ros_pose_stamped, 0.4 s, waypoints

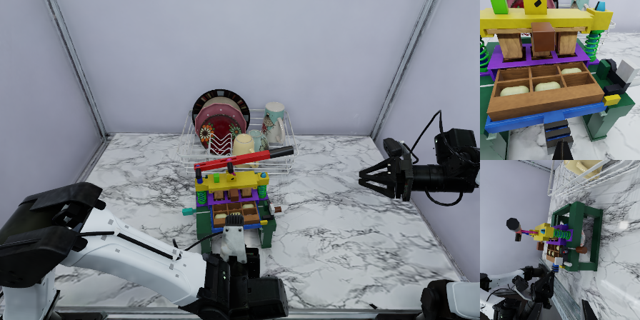R 257 -293 229, 34 88 -32, 16 -39 -91, 29. L 159 3 115, 94 -12 -31, -10 -99 8, 0. Camera -186 11 652, 77 -1 -64, 0 -100 2
right_pose: {position: {x: 0.2566, y: -0.2929, z: 0.2291}, orientation: {x: -0.811, y: 0.030, z: -0.189, w: 0.552}}
right_gripper: {position: 0.0290}
left_pose: {position: {x: 0.1588, y: 0.0033, z: 0.1151}, orientation: {x: 0.808, y: -0.016, z: 0.586, w: 0.060}}
left_gripper: {position: 0.0000}

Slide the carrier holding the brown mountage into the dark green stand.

right_pose: {position: {x: 0.2563, y: -0.2928, z: 0.2289}, orientation: {x: -0.811, y: 0.030, z: -0.189, w: 0.552}}
right_gripper: {position: 0.0301}
left_pose: {position: {x: 0.1753, y: 0.0081, z: 0.1132}, orientation: {x: 0.817, y: -0.018, z: 0.572, w: 0.065}}
